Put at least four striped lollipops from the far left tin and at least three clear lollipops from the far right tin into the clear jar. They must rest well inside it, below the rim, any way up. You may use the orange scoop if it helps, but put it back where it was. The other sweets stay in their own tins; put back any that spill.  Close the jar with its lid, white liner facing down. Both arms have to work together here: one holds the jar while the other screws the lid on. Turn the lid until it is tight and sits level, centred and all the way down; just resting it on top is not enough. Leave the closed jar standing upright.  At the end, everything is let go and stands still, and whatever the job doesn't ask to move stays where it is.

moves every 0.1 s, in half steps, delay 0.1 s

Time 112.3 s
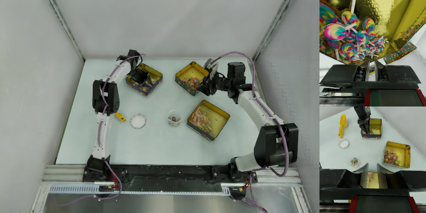C560 R542685390425542551556502583028 L481724420538591518556462573014

hold
L500502500
L500506500498500498500
L500508500
L502510502496500499500
L500506502
hold
L501490506
L499488506
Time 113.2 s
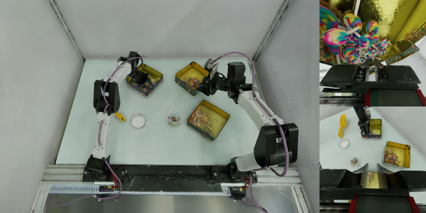C560 R542685390425542551556502583028 L482728420539591515556464574014

L499488506
L499488506
L499488506
L499492506
L500496504
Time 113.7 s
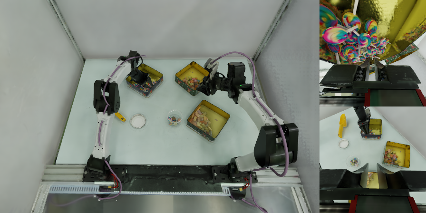C560 R543685390425542551557502582028 L482726420539591515556463574014

hold
hold
L498500502502500502486
L498500502502500502486
L498500502502500502493
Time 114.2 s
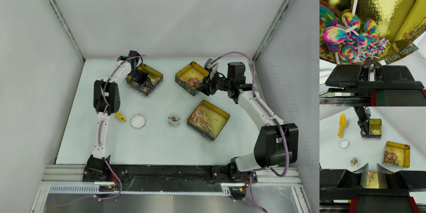C560 R543685390425542551557501582028 L482726420539591515556463574004

hold
hold
hold
hold
hold
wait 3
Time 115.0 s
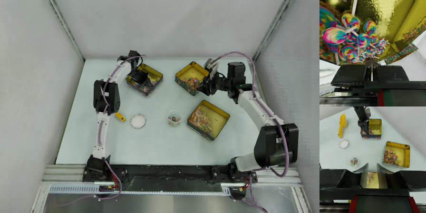C560 R543685390425542551557501582028 L482726420539591516556463574000

hold
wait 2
L500500498498500500514
L500498498500500500512
L500498498500500500511
L500496498
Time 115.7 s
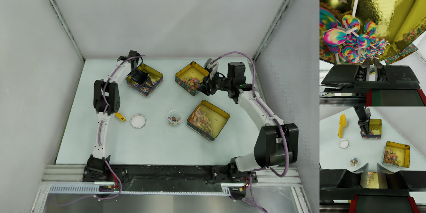C560 R543685390425542551557501582028 L481727421538591516556463574012

L500496500
L502494502
L502496500
L502498500
L502500500
L502502500500500500500
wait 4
L504500500
L508498497500502500500
L508498497
L506498497
L504498498
L504498498
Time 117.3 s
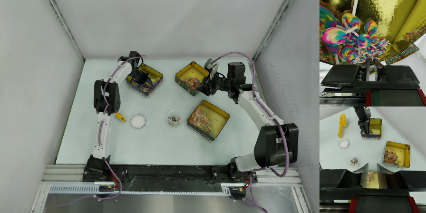C560 R543685390425542551557502582028 L482727420538591516557464574012

L504498498
L504498498
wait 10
L502496500
L504494498
L504494498
L504494498
L502494498
L502494498
L500494500
L500494500
L500494500
L500494500
L500494500
L500494500
L500494500
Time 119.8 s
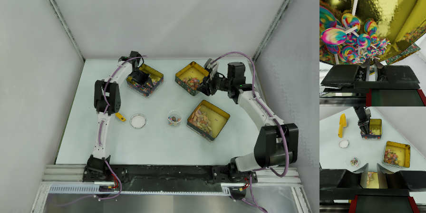C560 R543685390425542551557502582028 L483727419538591515557464574012

L500494502
L500494502
L500494502
L500494502
L500494502
L500494502
L500496502
hold
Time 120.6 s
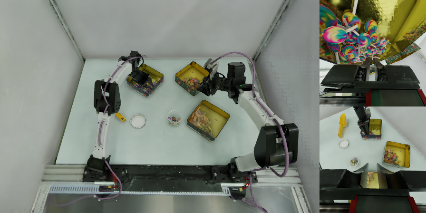C560 R543685390425542551557502582028 L483726419538591515557464574012

hold
L500504502
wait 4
L502506500500502500500
L504508500
L504508500
L504508500
L504508500
L504508500
L504508500
L504508500
L504508498
L502508498
L500508498
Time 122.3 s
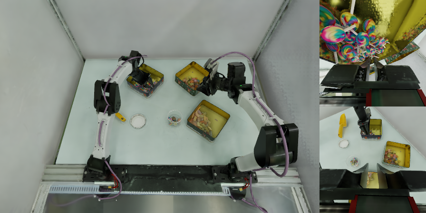C560 R543685390425542551557502582028 L483726420538591516557463573012

L500508496
L498508496
L500508496
L500508496
L500508496
L500508496
L500508496
L500506496
L498506496
L498504498
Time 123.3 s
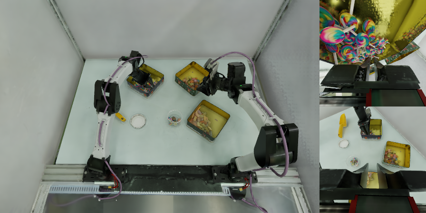C560 R543685390425542551557502582028 L483726420539591516557463573012

L498504498
L500504498
L500504498
L498504498
hold
hold
L500502498498500500488
L500502498498500500488
L498502498498500500494
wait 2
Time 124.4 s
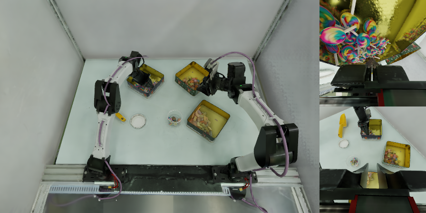C560 R543685390425542551557502582028 L483727419539591515557464573000

hold
hold
L500496504
L500496504
L500496504
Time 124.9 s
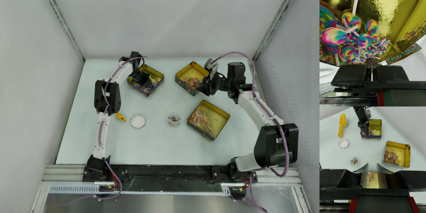C560 R543685390425542551557502582028 L483727419538591514557464574000

L500496504
L500496504
L500496504
L500496504
L500498504
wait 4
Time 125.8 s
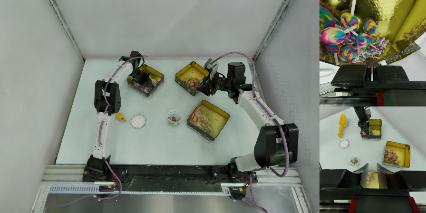C560 R543685390425542551557502582028 L483727419539591515557464573000

hold
L496482500504500500500
L492462501508498499500
L482442502511496505500
L472422502516492512500
L464420499517486526500
L457424497519482540500
L453444494514478551500
L456468487509476553500
L464482488505478544500
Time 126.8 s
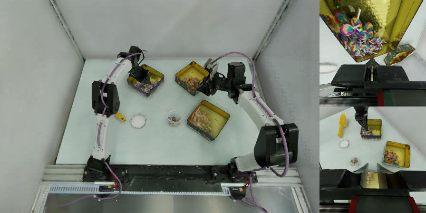C560 R543685390425542551557502582028 L479719419520595524560469574000

L461478495507478541500
L456474502509476543500
L458470503511478541500
L462476503509478541500
L463488495505478540500
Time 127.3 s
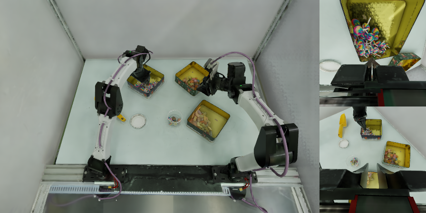C560 R543685390425542551557502582028 L476717419500596527560478577000

L465494496504482532500
L467502496501484524500
L471506496500488516500
L476504499500490512500
L480502501501490510500
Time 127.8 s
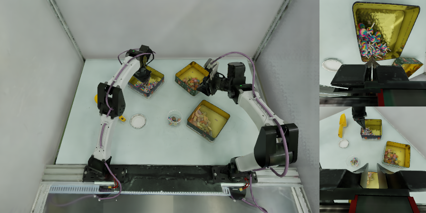C560 R543685390425542551557502582028 L474716418488595528559484579000

L482502500501492510500
L484500500501492508500
L488500500501496506500
L494500499
hold
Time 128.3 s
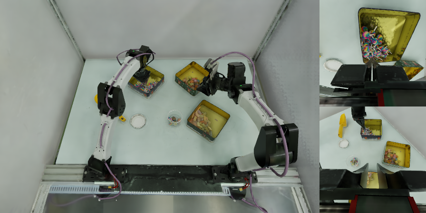C560 R543685390425542551557502582028 L472716418483595528557486581000

hold
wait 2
L500518500496500500500
L500532502
L500540502492500501500
L500542504492500501500
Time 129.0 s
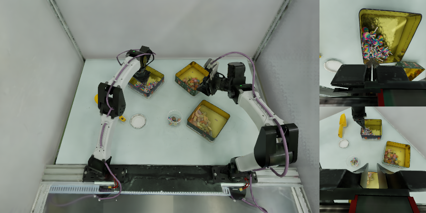C560 R543685390425542551557502582028 L472718418482595527556487582000

L502538504494500501500
L502528504
L505516505498500500500
L503510506
L503514506
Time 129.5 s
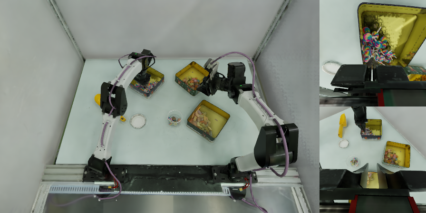C560 R543685390425542551557502582028 L472724418481595523557491582000

L500518502
L500518504498500500500
L502518504
L500516502
L502510504
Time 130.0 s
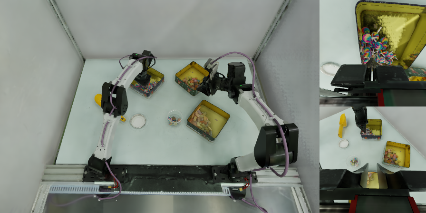C560 R543685390425542551557502582028 L472727418480596522557493582000

L501498506
L503496506
L501496506
L502496504
hold
hold
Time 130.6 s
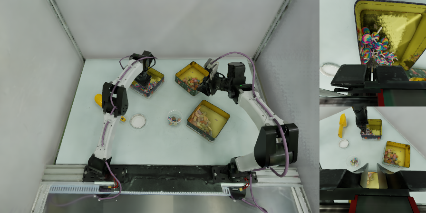C560 R543685390425542551557502582028 L472727418480596522557493582000

L496500499
L492500497498498500500
L487500496
L487500494
L483500494498496500500
L479498495
L479498495
L483496496
L488486498
L493476495502498498500
L495460493506500497500
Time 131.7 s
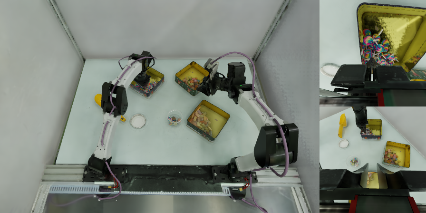C560 R543685390425542551557502582028 L470728418480596521556494583000

L497446490508500497500
L497448490508500497500
L497448494508500497500
L497458494506500497500
L497470494
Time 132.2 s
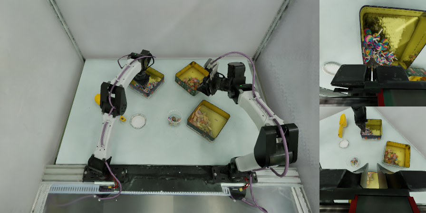C560 R543685390425542551557502582028 L470725418480595522556492583000

L497472494
L497472492
L497472492
L497476494
L500486496
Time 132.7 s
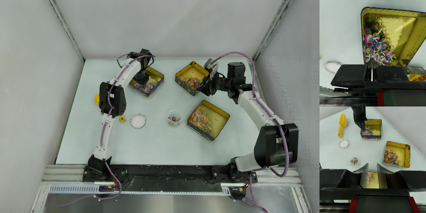C560 R543685390425542551557502582028 L470722418481595524556491583000

L500502496
L500512496
L500514496
L500512498
L500512500
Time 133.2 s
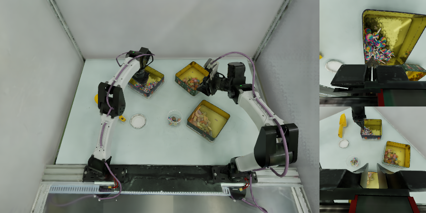C560 R543685390425542551557502582028 L470720417481595525556490582000

L500512500
L500510500
L500510500
L500510500
L500510500
L500510500
L500510500
L500510500
L500506500
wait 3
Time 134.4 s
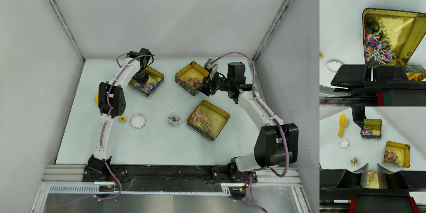C560 R543685390425542551557502582028 L470721417481595524556491583000

L498498498503502508514
L496500497502504518511
L493500495503506526510
L492498497506506530500
L496494499505506526500
L498488500506504517500
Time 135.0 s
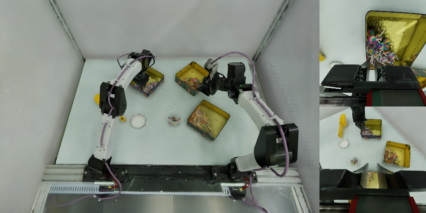C560 R543685390425542551557502582028 L469723416474594523557496582012

L495486505505502511500
L495484507505502509500
L497484506505502507500
L497486506505502507500
L499488506505502505500
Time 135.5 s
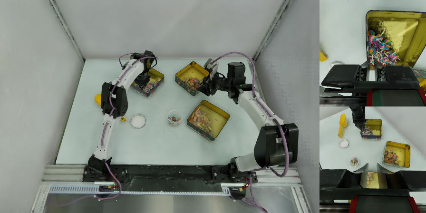C560 R543685390425542551557502582028 L468722416470592524558498582012

L500492502
L504494501
L504496500
hold
hold
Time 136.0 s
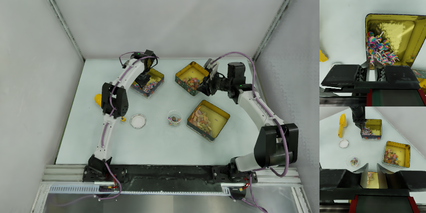C560 R543685390425542551557502582028 L468721416468591526558498581012

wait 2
L500506500
L502512500498500500500
L504516500
L504520500496502500500
L504526500
L504526500
L504522501496500500500
L506518501
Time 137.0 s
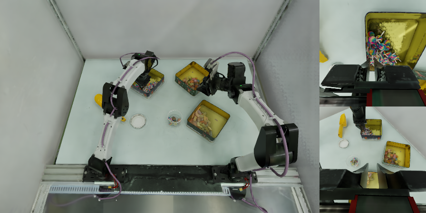C560 R543685390425542551557502582028 L468723416467591525559499581012

L506518501
L504512498
L504504498
hold
hold
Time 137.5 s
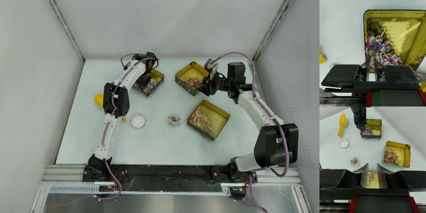C560 R543685390425542551557502582028 L469725416467591524559501581012

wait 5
L500500500500500498488
L500502500500500498488
L500502500500500498494
hold
hold
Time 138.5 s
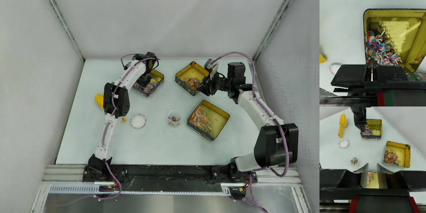C560 R543685390425542551557502582028 L469725416467591524559501581000

hold
hold
hold
L500488502504500500500
L502476502506500499500
L502456504510500497500
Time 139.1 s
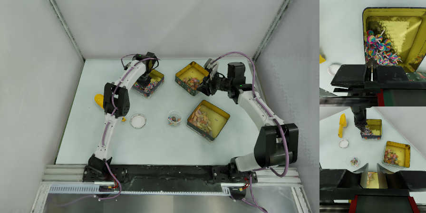C560 R543685390425542551557502582028 L469726416467592524559500581000

L501436506513500494500
L503416506517500494500
L503400508521500491500
L503414506519500494500
L500438504514500496500
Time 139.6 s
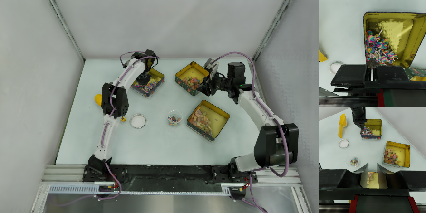C560 R543685390425542551557502582028 L469719417469591528559495580000

L500462502508500497500
L500478500
L500480500
L500480500
L500480500
L500480500
L500482500
L500486500
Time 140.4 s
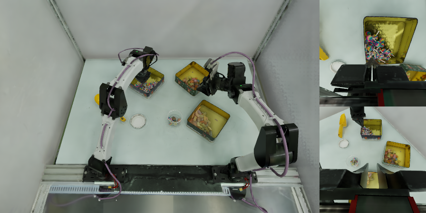C560 R543685390425542551557502582028 L470714417471590531559491580000

L500494500
hold
L500506500
L500506498
L500506498
L500506500
L500506500
L500506500
L500504500
L500504500
L500504500
L500504500
L500504500
L500504500
hold
L498520498496500502514
L495532495493500505510
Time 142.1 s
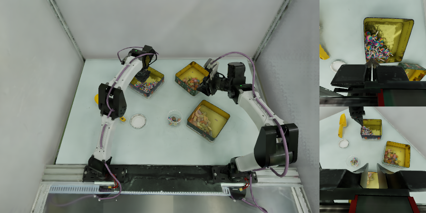C560 R543685390425542551557502582028 L470712417471590532559490580000

L493536495491500505509
L493544493491500505500
L493546493489500505500
L495542495491500505500
L496542497491500505500
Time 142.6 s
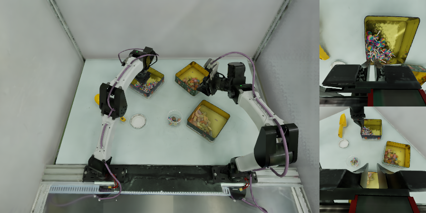C560 R543685390425542551557502582028 L469715417470591530559493580011

L496534497493498505500
L496530497494498503500
L496524499496500502500
L496522500
L496522500
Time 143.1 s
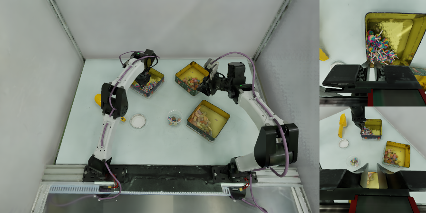C560 R543685390425542551557502582028 L469720416469591527559497581011

L496522500
L496522500
L496520500
L496520500
L496520500
L496518500
L496514500
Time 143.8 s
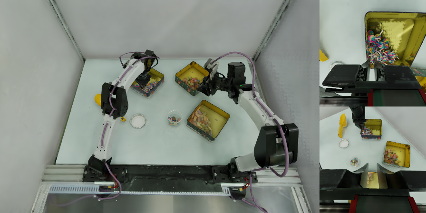C560 R543685390425542551557502582028 L469721416469591526559497581011

L498510502
L498504500
hold
L498496500
L500494502
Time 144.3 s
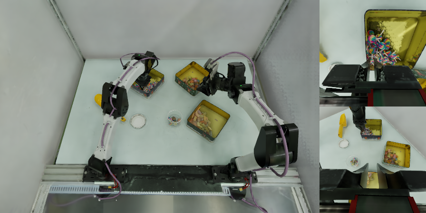C560 R543685390425542551557502582028 L469723416468591526559498580011

L500494502
L498496502
L498496502
L500496500
L500496500
L500494500
L498496502
L500496502
L500496500
L500496500
L500496500
L500496500
L498502502498498500500
L496508502
L496514502496498502500
L498520496494498503500
L498526496494498503500
L498526496494498503500
L498520496
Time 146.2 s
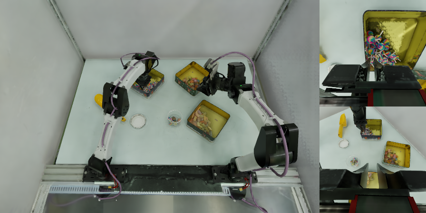C560 R543685390425542551557502582028 L469724417468591525559499580011

L498518496
L498514496
L498512498
L500512498
L500512496
L500510496
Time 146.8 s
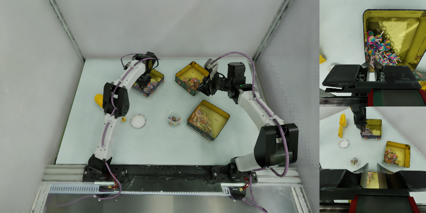C560 R543685390425542551557502582028 L469725416467591524559500581011

L500506498
L500502498
hold
hold
hold
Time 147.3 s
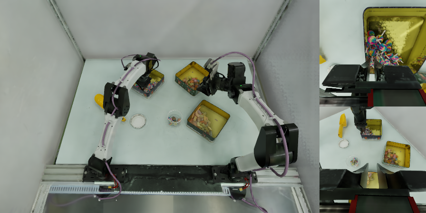C560 R543685390425542551557502582028 L469726416467591523559501580011

hold
L500500502
L500502502
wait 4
L500502500498500500490
L500502500498500500490
L500502500498500500495
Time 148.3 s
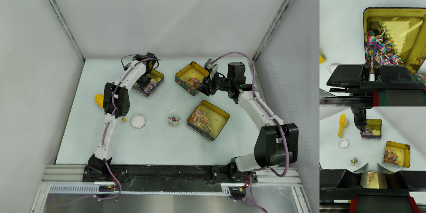C560 R543685390425542551557502582028 L469726416467591523559501581004

hold
hold
hold
hold
hold
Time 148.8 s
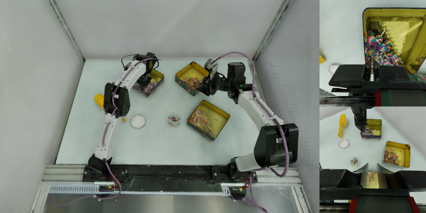C560 R543685390425542551557502582028 L469726416467591523559501581003

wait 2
L500488500504500498498
L502474502506500497498
L502454502509502495498
L502434504513502494498
L504416503517502492498
L505398505521502489498
L504408503519502492498
L502428502515502492498
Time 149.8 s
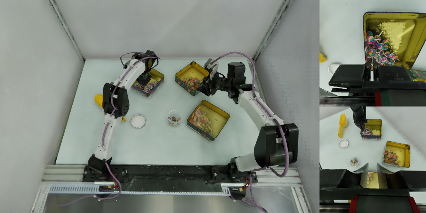C560 R543685390425542551557502582028 L469721417468591527559497581003

L502452498509502495498
L502470498506502497498
L502472498506502497498
L502470498506502497498
L502472498506502497498
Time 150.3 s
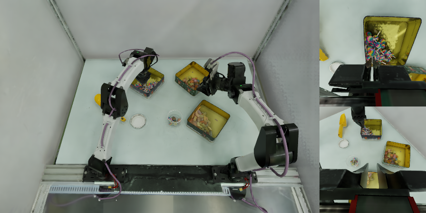C560 R543685390425542551557502582028 L469717417469590529559494581003

L504472501506502497498
L504478503506502497498
L504492503
L504502503
L502506502
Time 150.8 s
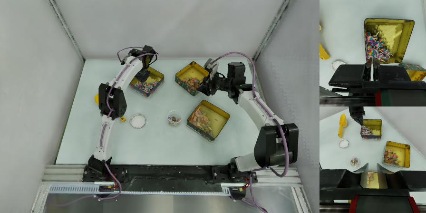C560 R543685390425542551557502582028 L469712417470590532559490580003

L502506500
L500506500
L502506498
L500506498
L500506498
L500506498
L500506498
L500504500
L500504500
hold
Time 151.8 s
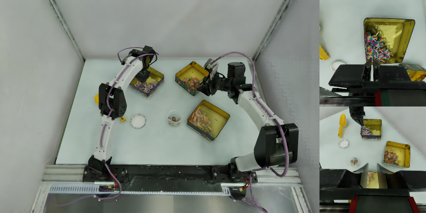C560 R543685390425542551557502582028 L469713417470590532559491580003

hold
L516478486
L529454470
L546450450500500496498
L562452436501500492498
L563462426499498490498
L561472422498496486498
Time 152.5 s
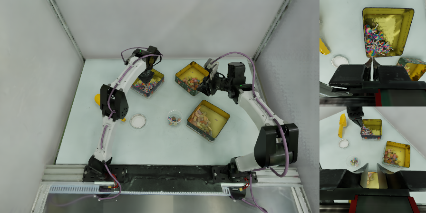C560 R543685390425542551557502582028 L477709410473591532562491578003

L559478426500494484498
L559490428500492484498
L566492433502494482498
L573492436504494481498
L573492436503494479498
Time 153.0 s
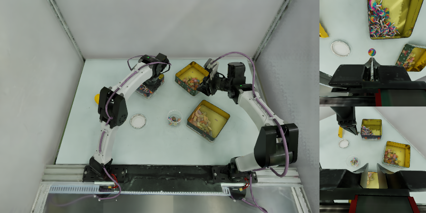C560 R543685390425542551557502582028 L487707396479593530563490577003

L571492437503494479498
L571490437503492479498
L569490439501492480498
L571492439501492480498
L570494435499494480498
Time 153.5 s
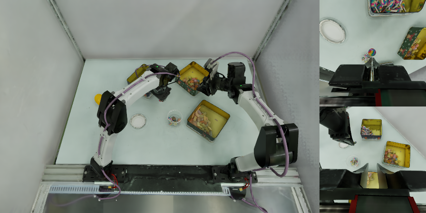C560 R543685390425542551557502582028 L500707383487595530563484576003

L566496433500494482498
L565504437498494484498
L563512440498492486498
L545532458495492493498
L529546474492490499498
